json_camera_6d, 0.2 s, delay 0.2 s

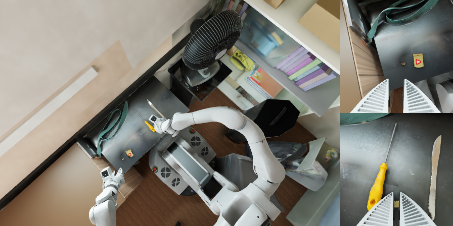R -99 78 1296, -31 -1 95, 55 -82 17, 10. L -320 361 1104, -14 -7 99, 89 -44 10, 28. Camera 1300, 0 -21 -98
{"right": {"position": [-0.099, 0.078, 1.296], "rotation": [-0.777, -0.574, -0.257, 0.547, -0.819, 0.174], "gripper": 0.010}, "left": {"position": [-0.320, 0.361, 1.104], "rotation": [-0.430, -0.894, -0.124, 0.891, -0.442, 0.098], "gripper": 0.028}}

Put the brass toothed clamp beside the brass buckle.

{"right": {"position": [-0.086, 0.090, 1.292], "rotation": [-0.778, -0.569, -0.266, 0.540, -0.823, 0.179], "gripper": 0.011}, "left": {"position": [-0.320, 0.361, 1.104], "rotation": [-0.430, -0.894, -0.124, 0.891, -0.442, 0.099], "gripper": 0.029}}
